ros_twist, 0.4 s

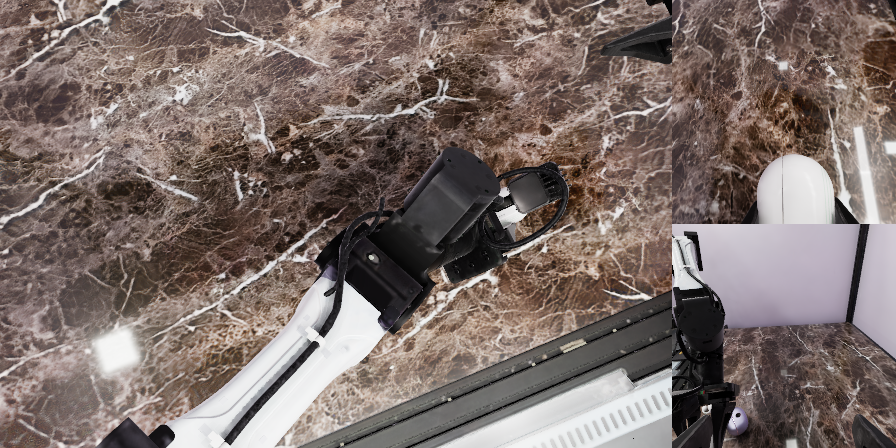R 322 -221 265, 8 100 -3, 100 -8 -2, 84. L 203 -119 90, 7 -74 -67, -100 -5 -5, 40. Camera 135 98 757, 18 -7 -98, -37 -93 0

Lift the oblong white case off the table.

right_twist: {linear: {x: 0.000, y: 0.000, z: 0.000}, angular: {x: 0.00, y: 0.00, z: 0.00}}
right_gripper: {position: 0.084}
left_twist: {linear: {x: 0.017, y: 0.047, z: 0.040}, angular: {x: -0.37, y: -0.42, z: -0.41}}
left_gripper: {position: 0.000}
